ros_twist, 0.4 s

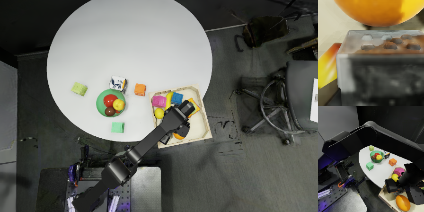R 330 -356 75, -1 0 -100, -85 52 1, 43. Camera 262 -305 870, 21 0 -98, 0 -100 0

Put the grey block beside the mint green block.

twist: {linear: {x: -0.011, y: 0.128, z: 0.115}, angular: {x: -0.04, y: -0.03, z: 0.30}}
gripper: {position: 0.000}
